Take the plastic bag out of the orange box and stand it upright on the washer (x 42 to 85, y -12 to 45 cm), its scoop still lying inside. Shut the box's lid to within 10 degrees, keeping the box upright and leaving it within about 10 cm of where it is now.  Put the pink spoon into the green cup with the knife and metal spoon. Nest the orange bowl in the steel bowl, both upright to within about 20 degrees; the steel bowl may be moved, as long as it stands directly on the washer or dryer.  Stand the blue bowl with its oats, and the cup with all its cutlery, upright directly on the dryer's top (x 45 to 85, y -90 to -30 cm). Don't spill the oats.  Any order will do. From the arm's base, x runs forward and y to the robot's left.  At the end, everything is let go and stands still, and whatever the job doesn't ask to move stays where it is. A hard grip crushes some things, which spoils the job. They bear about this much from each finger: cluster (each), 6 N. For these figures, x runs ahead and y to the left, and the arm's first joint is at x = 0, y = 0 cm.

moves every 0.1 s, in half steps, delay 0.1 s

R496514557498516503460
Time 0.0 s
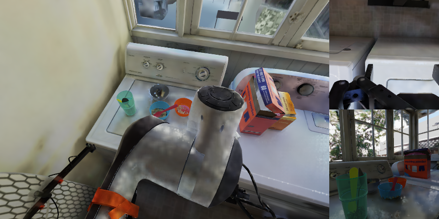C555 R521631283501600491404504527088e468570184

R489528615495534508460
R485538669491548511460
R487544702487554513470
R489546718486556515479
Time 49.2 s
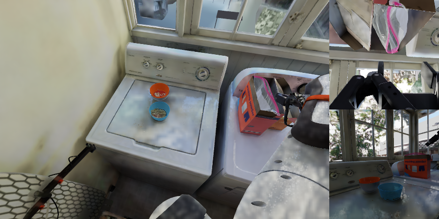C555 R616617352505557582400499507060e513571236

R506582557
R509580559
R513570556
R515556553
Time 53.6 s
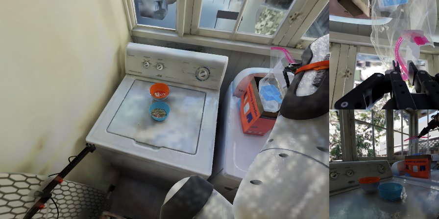C555 R619592368508559580400503508018e520578245

R487392501505498508490
R488392500505498508490
R491414499505498508490
R491436499505500508490
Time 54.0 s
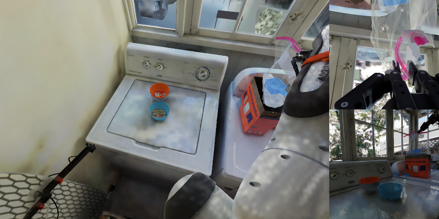C555 R619581368508559581400503507018e522580247

R491454499505500508490
R489464498502500508490
R486464496502500508490
R486462493503500507490
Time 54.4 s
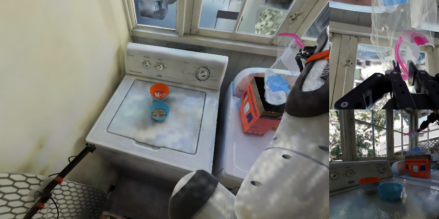C555 R619580369507559581400502507018e524582248

R487464491504500505490
R490476493
R492488495
R495498497
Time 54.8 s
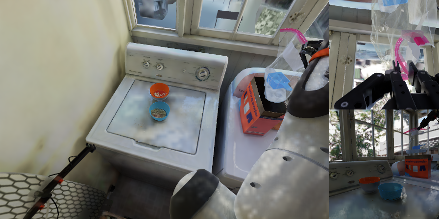C555 R618575368507558581400501508018e524582248

R497502498
R497502498
R497502498
R497502498
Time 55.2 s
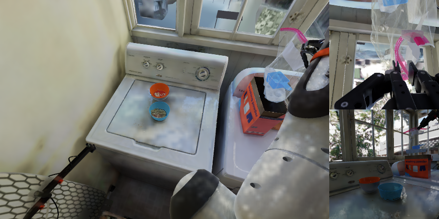C555 R618575368506558582400500508018e524582248

R498504496
R498504496
R498504496
R498502496
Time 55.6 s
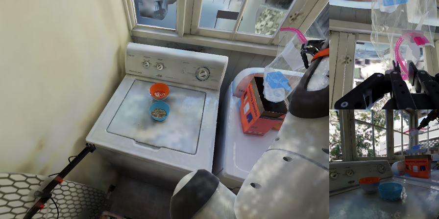C555 R618575368506557582400499508018e524582248

hold
R497498498
hold
hold
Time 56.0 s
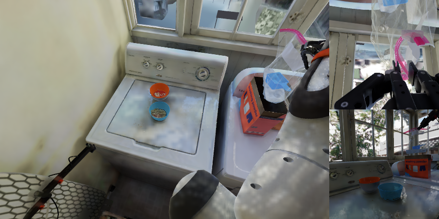C555 R617576368506558581400500507018e524582248

hold
R503500502
R505500503
R505498503
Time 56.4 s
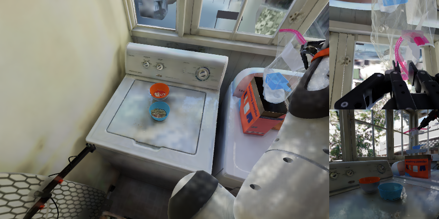C555 R617576367506558581400500507018e523581247

R505498503
R504498505
R502498504
R502498504
R502500504
R502500504
R451500506
R401500509
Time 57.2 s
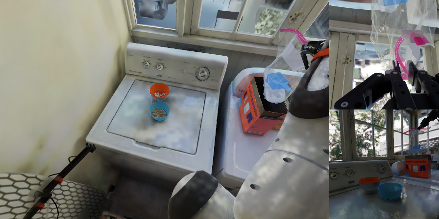C555 R617575368506557582400500507018e521580246

R354502507
R322504498
R310520491493500500490
R312540487493500500490
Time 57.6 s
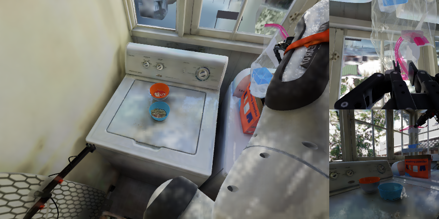C555 R600574373504555583400499505018e511573243

R324574492494496498490
R337600501494494498490
R347620507494492498490
R354626515497490498490
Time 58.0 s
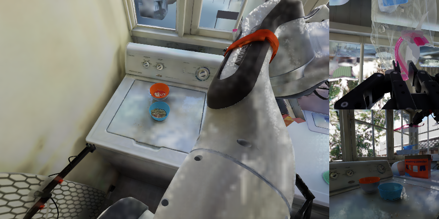C555 R571584378500557582400499501018e494565236

R356622519497490498490
R358614520498488496490
R371606518498488496490
R382598516499490497490
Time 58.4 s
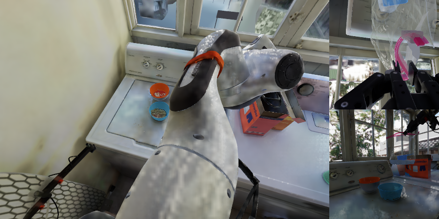C555 R552601383495557582400499495018e487564234

R410596510499492497490
R431594507501494498490
R460592500
R479590499
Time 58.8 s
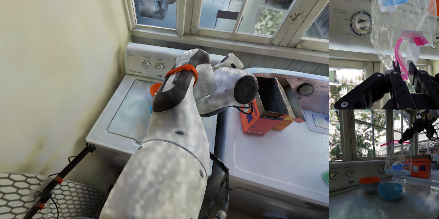C555 R538618385492558581400499491018e485563234

R493576503
R498562506
R496544509
R495532511
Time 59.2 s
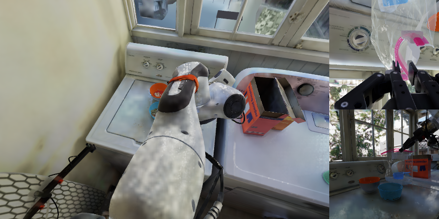C555 R537633384492558581400499491018e486564236

R492514512
R492504512
R491502511501496498540
R491502511501496498540
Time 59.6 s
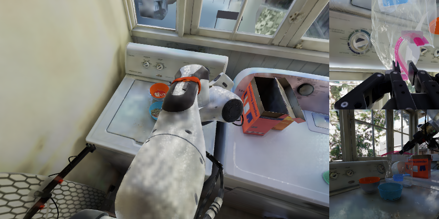C555 R537634384492557581400499491018e487564237

R492502509501496498540
R492502509500498500535
R493502510500498500526
R497502508500498500517
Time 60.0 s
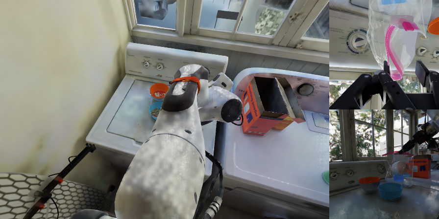C555 R536635385492557582400500490049e487564237

R501500506500500500508
R504498505
R505496503
R505496503
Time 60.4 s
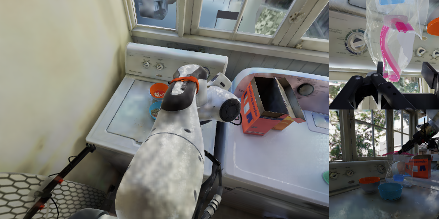C555 R536635385492558581401500490062e487564238

R503496502
hold
hold
hold
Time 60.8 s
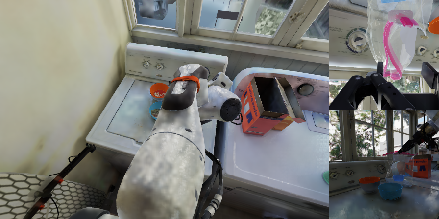C555 R536634386492557582400500490062e487564238

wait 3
R503470473
R505438448
R482420429493492496500
R454410410488484490500
R403450415475470476478
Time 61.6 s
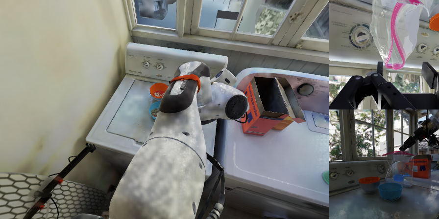C555 R538627383492558581401503488062e485564235

R361492424463460466478
R339548435455456459480
R333584445453454455490
R343614452455456456500
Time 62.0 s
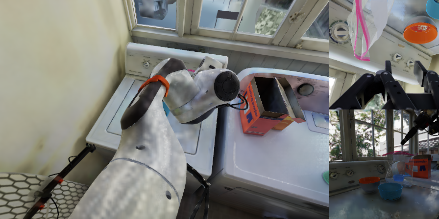C555 R517625376488574567409519463039e476562227

R357630452457458460500
R372640455460460462500
R384644458462462463500
R390648464464464464500
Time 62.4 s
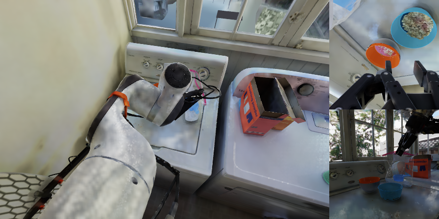C555 R494643371493587548425528439039e473562228

R395650470465466465500
R429608480476478477500
R464566489487488487500
R494528494496498495500
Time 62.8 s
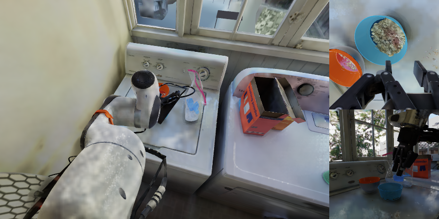C555 R481659368499594535439528425039e474563233

R509510494
R509504494
R510502492
R508504491
